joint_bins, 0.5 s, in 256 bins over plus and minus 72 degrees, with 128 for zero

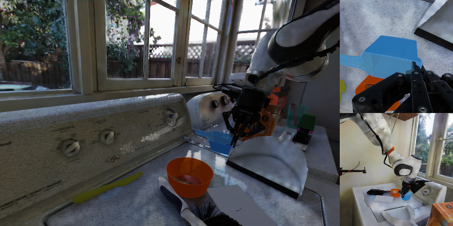R joints -5 23 22 -113 18 140 -119, 603 226 90, 2 36 -93, -86 -46 -19, 2. Camera 345 668 300, 78 -57 -26, -58 -81 7

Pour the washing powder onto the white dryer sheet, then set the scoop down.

124 137 130 133 132 126 126 0
